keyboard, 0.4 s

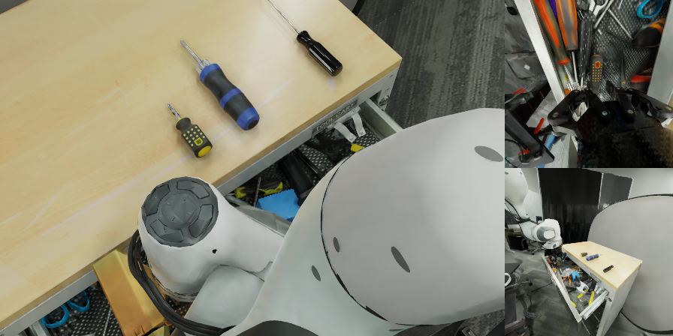R -74 847 258, -2 100 5, -48 -6 87, 42. Camera 767, 0 87 48, 100 0 0

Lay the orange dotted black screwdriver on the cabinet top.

> d2 f13 s2 x1
